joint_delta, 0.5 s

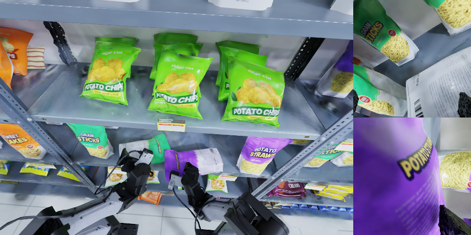R joints 44 80 11 38 30 -64, 284 -78 64, 89 15 -44, 45 -8 89, 58. L joints -38 61 17 21 -59 26, 294 185 160, 90 38 -21, 13 -70 -70, 93. Camera -79 -20 865, 66 2 -75, 6 -100 3

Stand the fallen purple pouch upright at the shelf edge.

R518507458642518431497 L500500500500500500501
